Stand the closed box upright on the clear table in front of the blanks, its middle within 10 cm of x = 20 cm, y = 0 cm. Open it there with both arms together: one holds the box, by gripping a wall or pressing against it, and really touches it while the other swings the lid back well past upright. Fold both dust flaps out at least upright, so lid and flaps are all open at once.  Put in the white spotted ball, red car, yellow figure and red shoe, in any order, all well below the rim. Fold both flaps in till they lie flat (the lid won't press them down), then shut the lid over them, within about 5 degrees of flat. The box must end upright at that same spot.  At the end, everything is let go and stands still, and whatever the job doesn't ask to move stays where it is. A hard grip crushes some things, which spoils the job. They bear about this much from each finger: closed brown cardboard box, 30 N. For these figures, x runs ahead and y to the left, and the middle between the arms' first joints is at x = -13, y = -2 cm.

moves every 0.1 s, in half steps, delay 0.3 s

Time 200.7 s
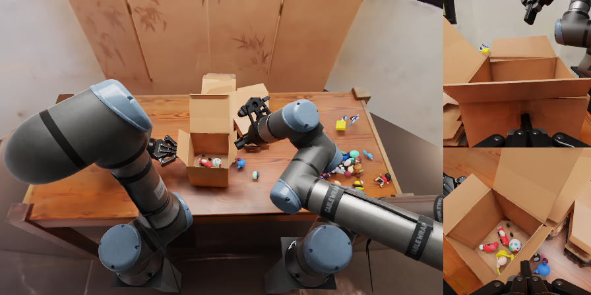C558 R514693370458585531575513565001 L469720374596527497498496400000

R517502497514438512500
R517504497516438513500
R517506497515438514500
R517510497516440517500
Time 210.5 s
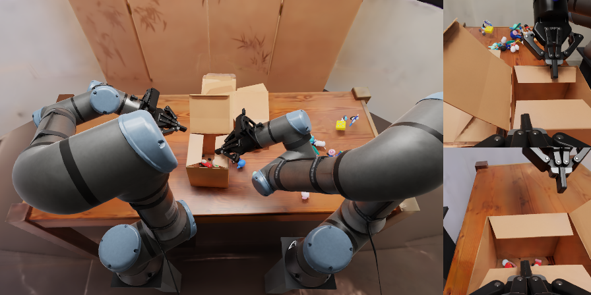C558 R494710370420560504507503600001 L467702390584554493494497400000

L484504546
L486504545
L488504546
L490504546
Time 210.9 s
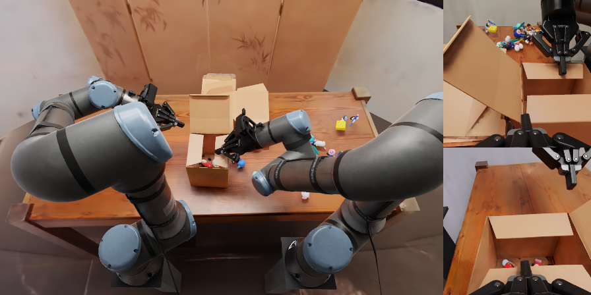C558 R494710370420560504507503600001 L465703395584554493494497400000

L493504546
L496502547
L498502548
L501502547
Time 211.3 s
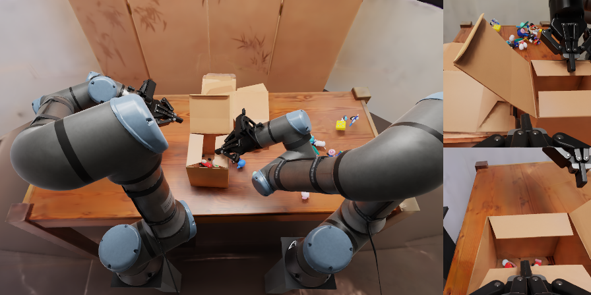C558 R494710370420560504507503600001 L463703400584554493494497400000

L501504547
L502504548
L503504547
L508502547
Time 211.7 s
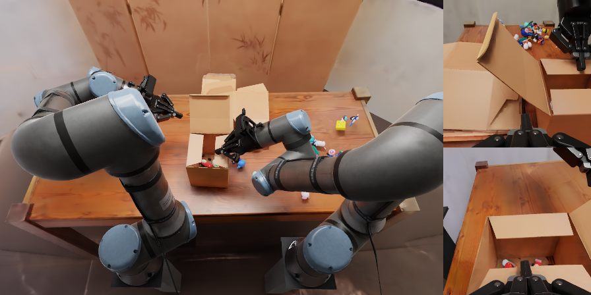C558 R494710370420560504507503600001 L463703406584554493494497400000

L512502547
L513502545
L524500537
L532500530
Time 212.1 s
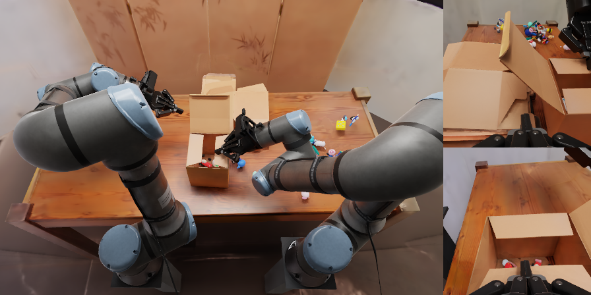C558 R494710370420560504507503600001 L463704412584554493494497400000

L537498524
L542498515
L546498507
L546496503
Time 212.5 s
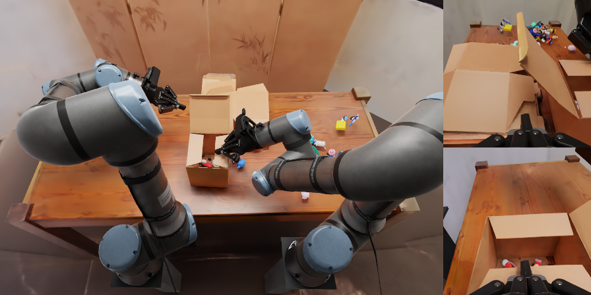C558 R494710370420560504507503600001 L465704416584554493494497400000

L543490495
L540484487
L535480484
L524474479
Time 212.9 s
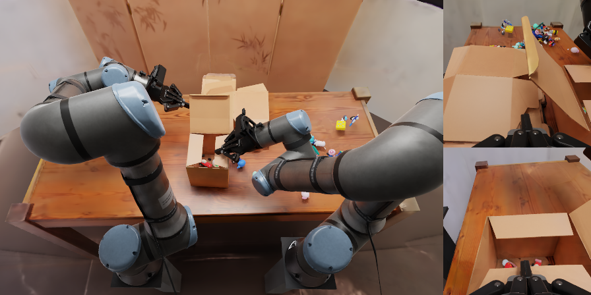C558 R494710370420560504507503600001 L470704418584554493494497400000

L514470476
L506466474
L503464472
L500464469
